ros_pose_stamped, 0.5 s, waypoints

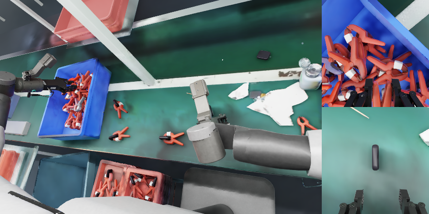R 351 -46 74, 48 17 -86, 33 -94 0, 45. L 475 585 167, 43 -15 -89, -64 -75 -18, 24. Camera 154 -202 710, 31 47 -83, 16 -88 -44
right_pose: {position: {x: 0.3512, y: -0.0462, z: 0.0735}, orientation: {x: -0.952, y: -0.161, z: -0.257, w: 0.044}}
right_gripper: {position: 0.0455}
left_pose: {position: {x: 0.4750, y: 0.5854, z: 0.1666}, orientation: {x: -0.906, y: 0.353, z: -0.233, w: 0.007}}
left_gripper: {position: 0.0240}

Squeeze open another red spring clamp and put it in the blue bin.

right_pose: {position: {x: 0.3519, y: -0.0445, z: 0.0750}, orientation: {x: -0.951, y: -0.162, z: -0.259, w: 0.044}}
left_pose: {position: {x: 0.4721, y: 0.5874, z: 0.1653}, orientation: {x: -0.908, y: 0.350, z: -0.231, w: 0.005}}
left_gripper: {position: 0.0000}
